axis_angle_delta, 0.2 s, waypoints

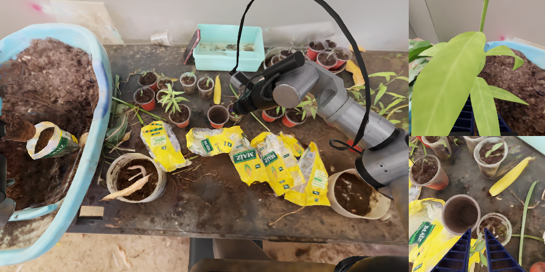R 516 27 117, 26 48 -84, 73 -66 -15, 24. L 353 685 344, 71 63 -31, 67 -75 0, 6. Camera 181 127 732, 33 1 -94, 2 -100 0

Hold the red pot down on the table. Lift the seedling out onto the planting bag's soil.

right position: 1.0 1.3 -1.7; rotation: 0.33 -0.18 0.93 4.9; gripper: 2.3
left position: 0.3 0.2 -2.4; rotation: 0.71 -0.66 -0.24 0.2; gripper: 0.0
